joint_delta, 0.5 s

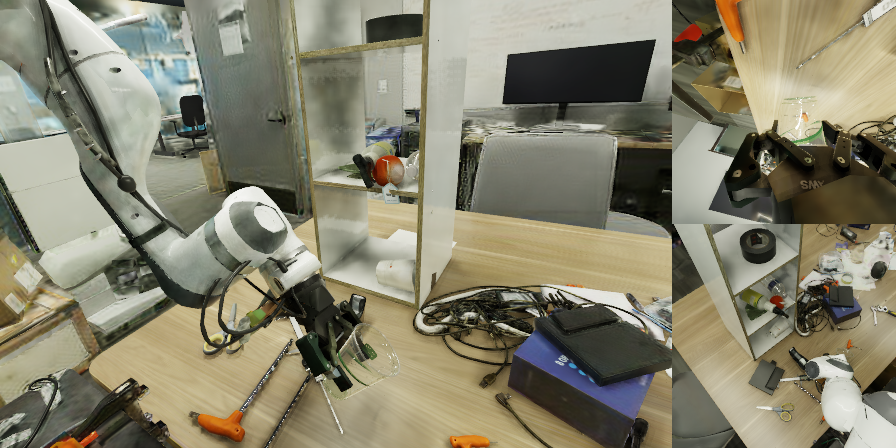R joints 56 49 -48 -138 -13 160 103, 438 -117 125, -8 -66 -75, 96 15 -24, 73. Camera 118 -332 563, 74 54 -41, 56 -83 -7

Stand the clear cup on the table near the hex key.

R540678466486510601639499
